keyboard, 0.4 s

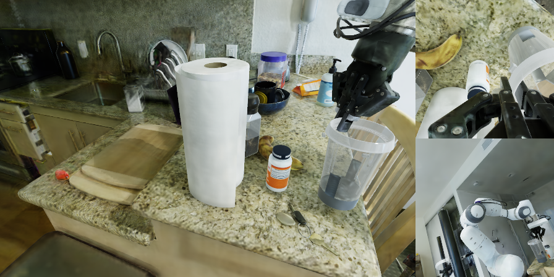R 250 215 395, -23 97 -5, 17 -1 -99, 12. Camera 395, -2 52 85, 100 3 0

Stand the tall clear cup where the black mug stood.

> d6 r7 w45 q3 x12
